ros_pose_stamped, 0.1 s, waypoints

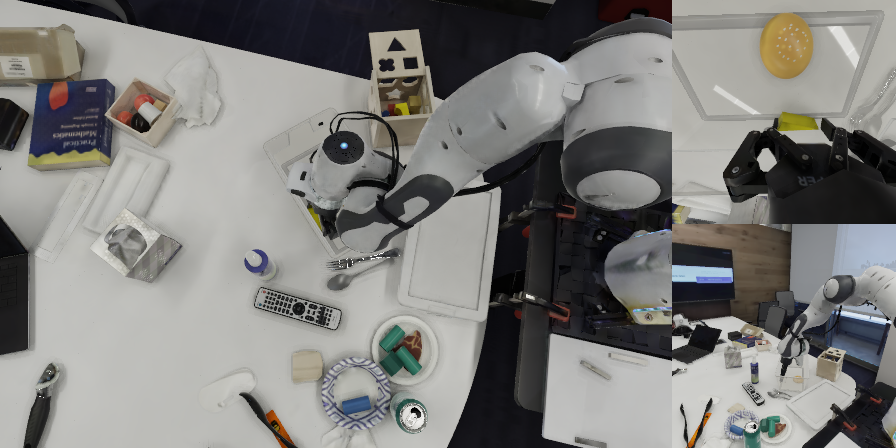R 665 -28 31, 14 11 -98, -66 75 -1, 75. Camera 569 233 992, 5 -26 -96, -98 -20 0
pose: {position: {x: 0.6652, y: -0.0278, z: 0.0306}, orientation: {x: -0.351, y: 0.932, z: 0.027, w: 0.084}}
gripper: {position: 0.0753}

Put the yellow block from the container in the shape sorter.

pose: {position: {x: 0.6742, y: -0.0245, z: 0.0283}, orientation: {x: -0.340, y: 0.936, z: 0.028, w: 0.084}}
gripper: {position: 0.0540}
